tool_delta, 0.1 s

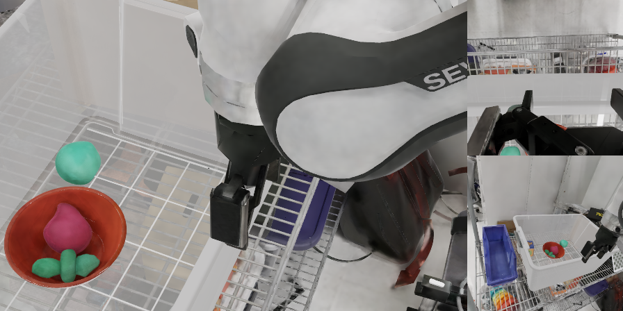R 20 576 415, 1 100 -1, -37 0 -93, 86. Camera 845, 0 76 65, 100 0 0

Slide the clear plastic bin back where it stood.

R520498524500499502501
